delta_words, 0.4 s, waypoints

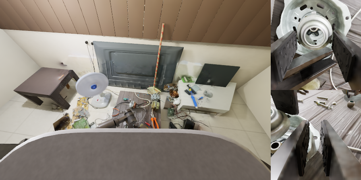R -20 963 309, -46 42 78, 85 -4 52, 12. L -50 940 288, 1 100 -1, -24 1 97, 41. Base. Camera 998, 0 78 62, 100 0 0

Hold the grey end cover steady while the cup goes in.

R right 0 tipaway 0 close 4 L down 16 near 2 tipleft 1 close 3 B500500500
